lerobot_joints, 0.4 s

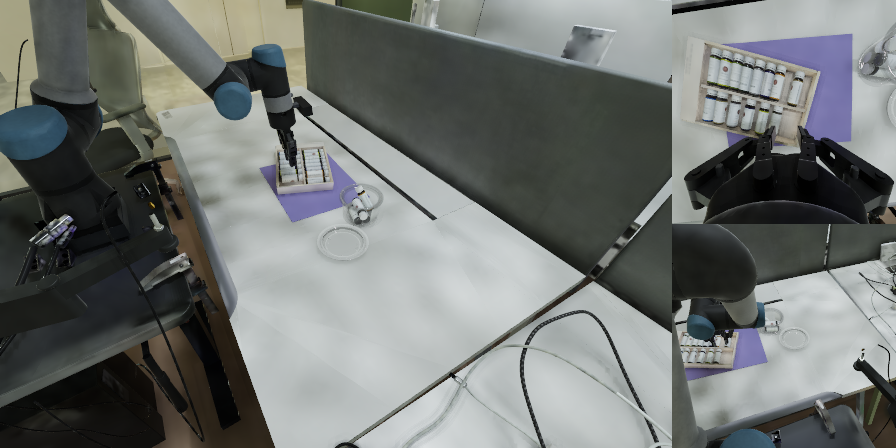R joints -196 -67 122 -150 -91 -8, 533 -12 106, 9 -4 -100, -13 -99 2, 35. Camera 218 -810 583, 38 64 -66, 86 -51 0
{"j1.pos": -195.5, "j2.pos": -66.6, "j3.pos": 121.5, "j4.pos": -150.2, "j5.pos": -90.7, "j6.pos": -8.0, "grip.pos": 41}

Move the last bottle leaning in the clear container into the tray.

{"j1.pos": -216.0, "j2.pos": -62.6, "j3.pos": 120.5, "j4.pos": -165.7, "j5.pos": -68.7, "j6.pos": -65.2, "grip.pos": 41}
